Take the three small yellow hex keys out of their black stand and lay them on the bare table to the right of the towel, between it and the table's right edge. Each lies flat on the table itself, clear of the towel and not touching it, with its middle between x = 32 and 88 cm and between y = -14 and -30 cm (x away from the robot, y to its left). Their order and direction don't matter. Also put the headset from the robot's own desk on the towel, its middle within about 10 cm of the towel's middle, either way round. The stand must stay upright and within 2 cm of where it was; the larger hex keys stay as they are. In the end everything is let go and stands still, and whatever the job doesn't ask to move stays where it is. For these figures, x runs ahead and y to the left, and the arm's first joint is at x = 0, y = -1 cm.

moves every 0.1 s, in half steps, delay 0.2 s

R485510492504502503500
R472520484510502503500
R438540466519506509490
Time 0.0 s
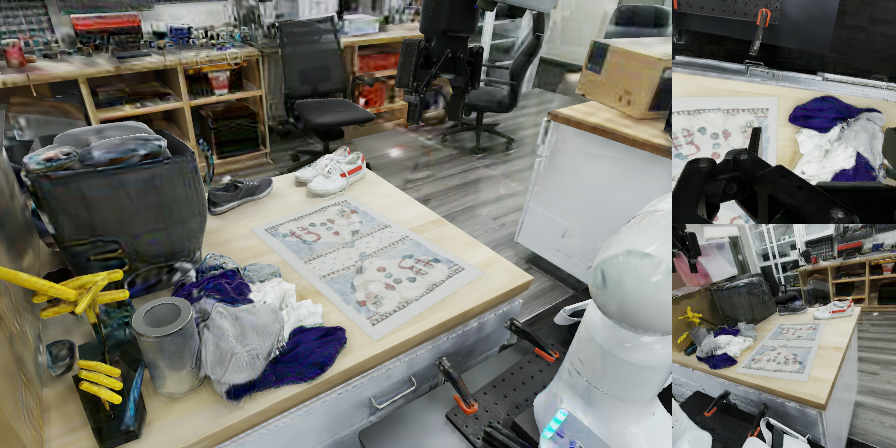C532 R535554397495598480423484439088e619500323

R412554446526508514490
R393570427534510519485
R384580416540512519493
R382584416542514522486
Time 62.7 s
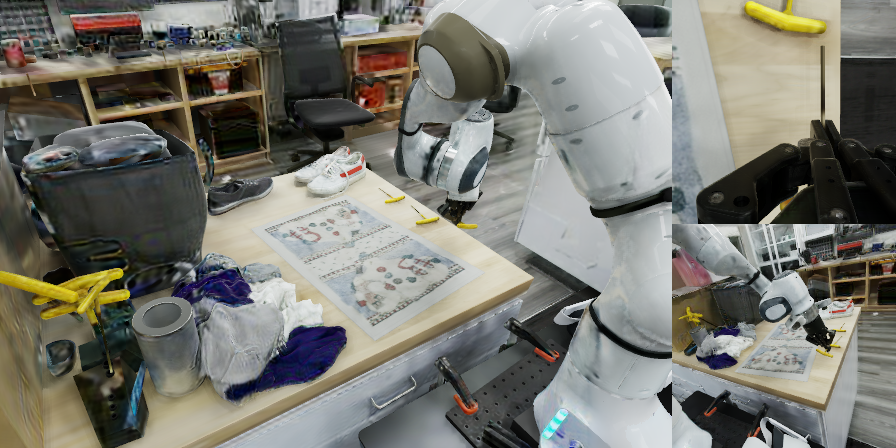C532 R579654493510594534585474546005e550519391

R514526498505504495496e479530509
R514510498504504497496e482518500
R513502496504504497496
R513500494503504496496
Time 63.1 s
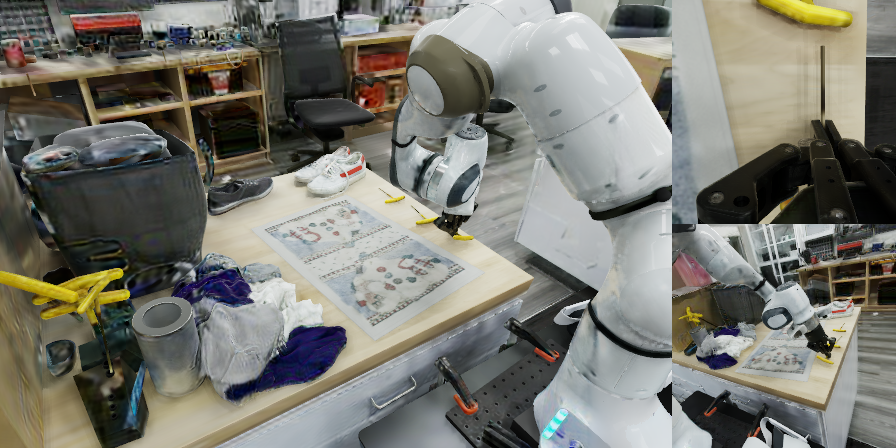C532 R579661494511593534585474546005e548525395

R513500490503504496496
R513500490
R509500491
R507500491
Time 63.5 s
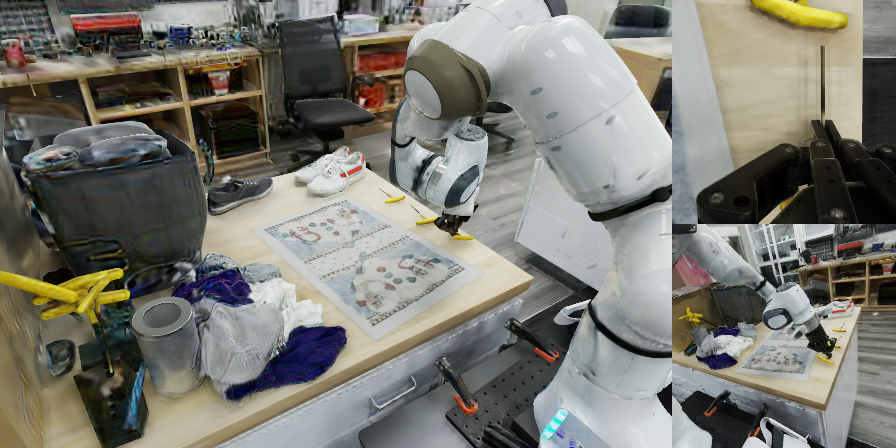C532 R579661494511593535585473545005e547526395

R505498493
R505498495
R503498496
hold
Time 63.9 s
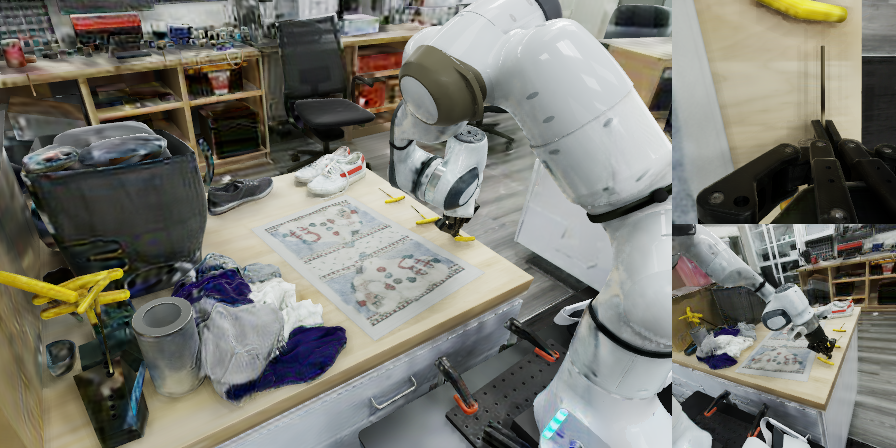C532 R580662493513593535585472545005e546527394

hold
hold
hold
R498498500500502502516
R498498500500502502516
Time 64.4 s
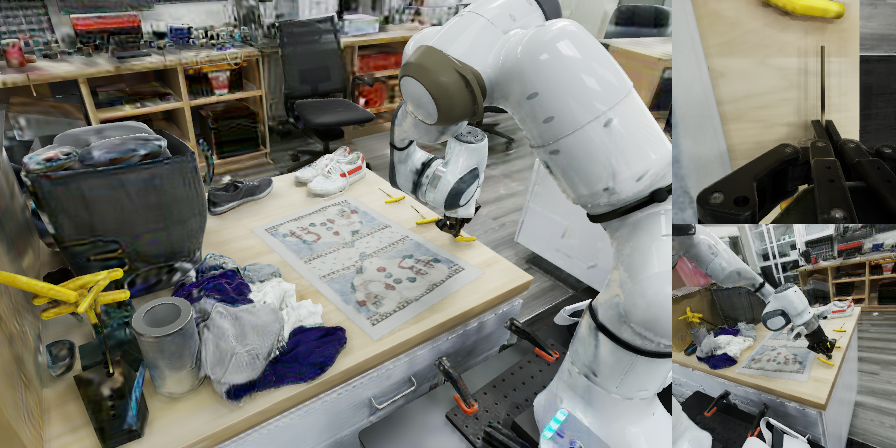C532 R581661493513593535585471545005e545527394

R498498500500502502514
hold
hold
hold
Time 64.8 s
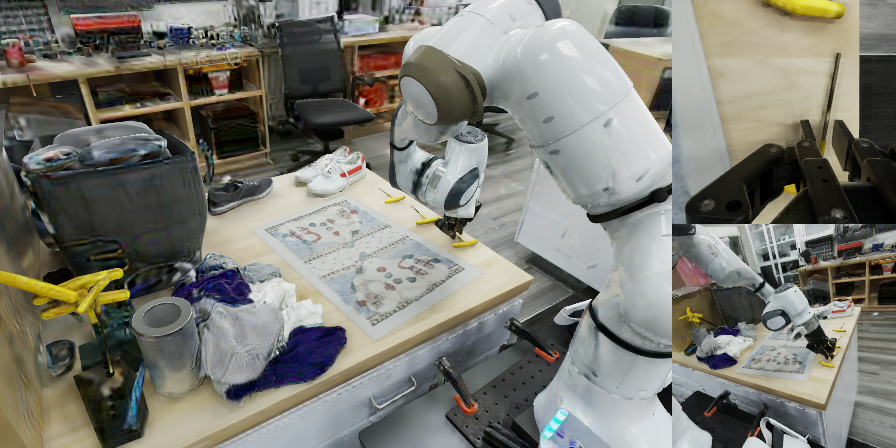C532 R581661493513593535585471545021e545527394

hold
hold
hold
hold
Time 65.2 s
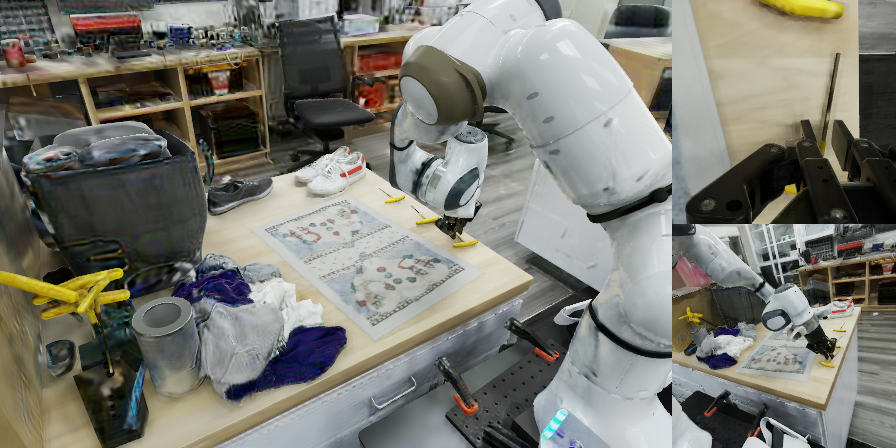C532 R581661493513593535585471544020e546527394

hold
R497484492
R496466483
R492430467498496500500
R489402448498492502500e508426408
R503390418493478505505e548394397
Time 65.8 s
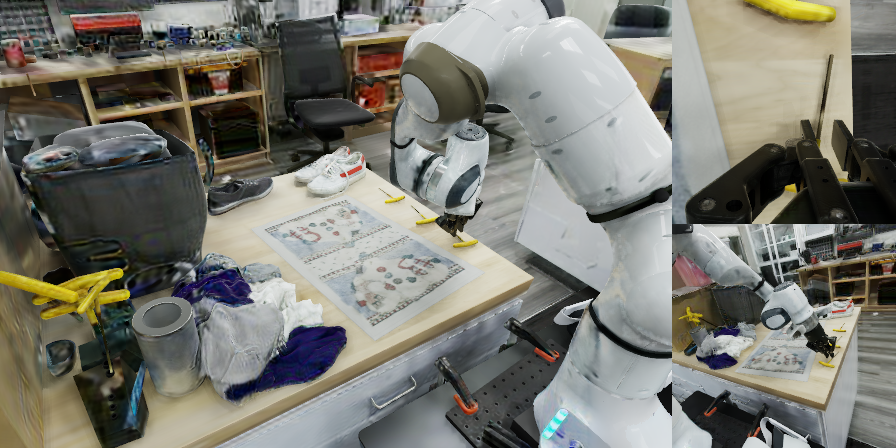C532 R581658493514592536585470543020e546525392

R520392394489466507505
R549414369483446508509
R566434363478434511506
R547466387480444514500
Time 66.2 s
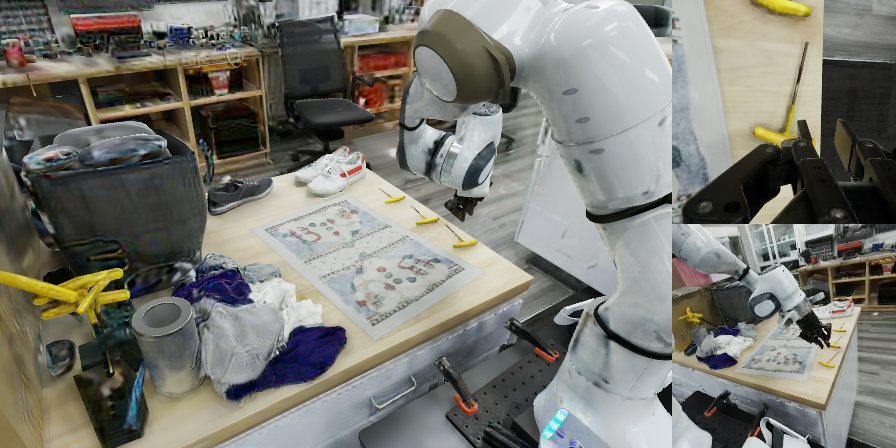C532 R585640484513592537578468553027e553511378

R545476385482438518506
R548476383482430518506
R567464374482416514510e541468401
R591452363483406510506e494486392
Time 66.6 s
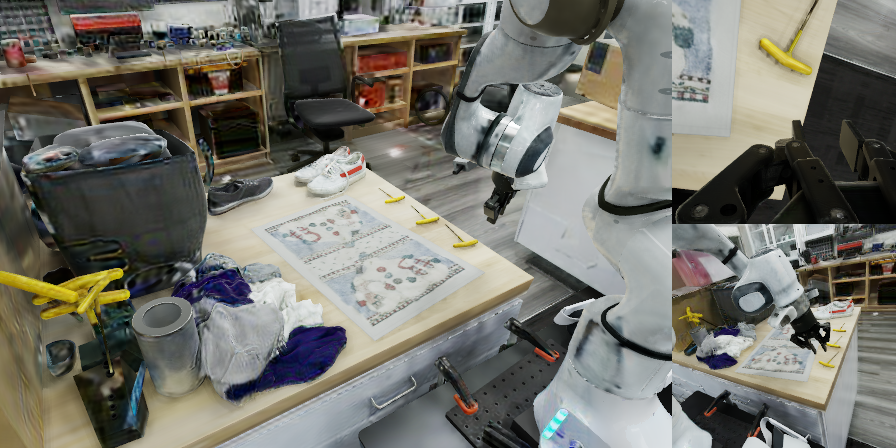C532 R596634468500595530564477573037e571498368

R612434357485396508511e464498392
R622416357489392507507e449506396
R626408357491394505510e445510408
R621410363494402501505
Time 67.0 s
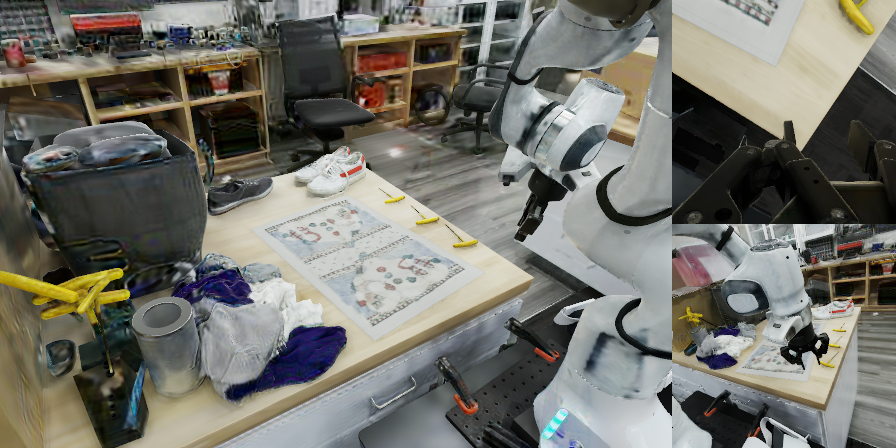C532 R609633448483597515532491594050e577494360

R608432365494412499507
R602452366494420497500
R600474368494430497505
R598488368494438497500
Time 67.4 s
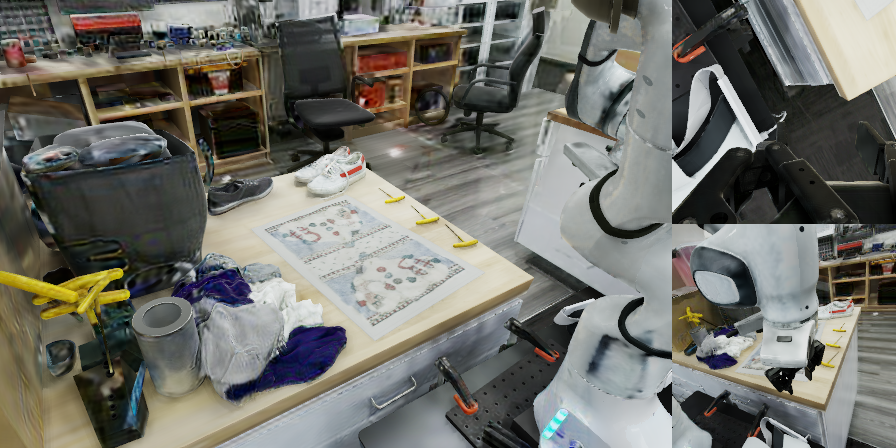C532 R624625429475597502492496600057e575494353

R586496384496448497500
R574502399498458498500
R556498429499468496500
R547496450501476496500
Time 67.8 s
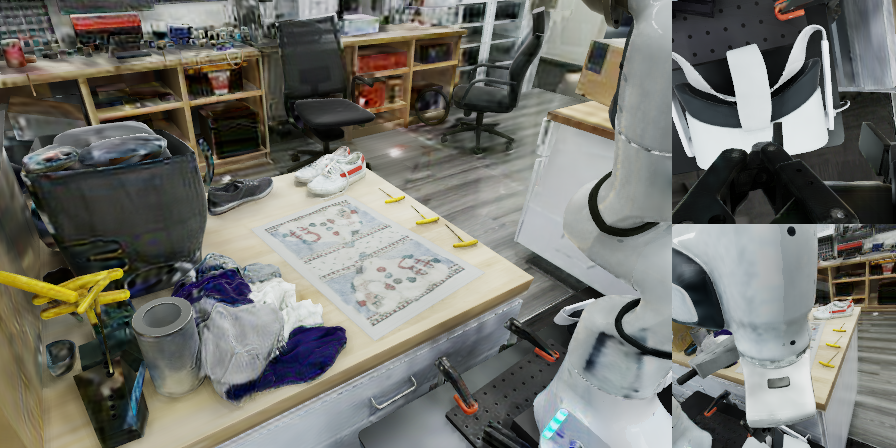C532 R638627406474596490461499592060e577494353

R537490477501484494500e501500492
R533486492503488494500e499500492
R528482502503492492500
R525482509505492493500
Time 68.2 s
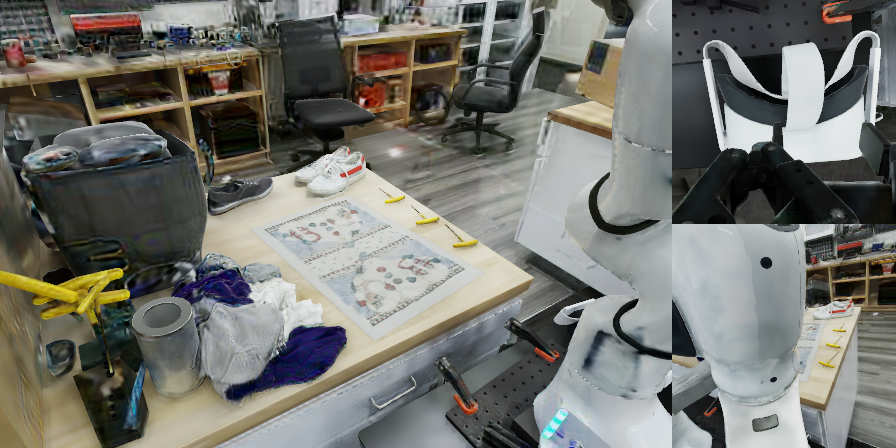C532 R640629399474596487455500589060e578494353

R525482511503492492500
R525482511503494492500
R523482511503494492500
R517484510505496495500
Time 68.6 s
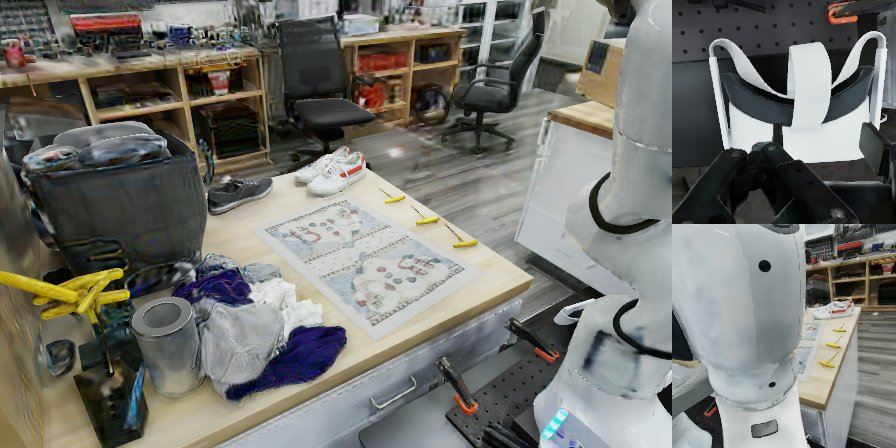C532 R641629399474596486453500589060e578493353

R509488505
R504494503
hold
hold
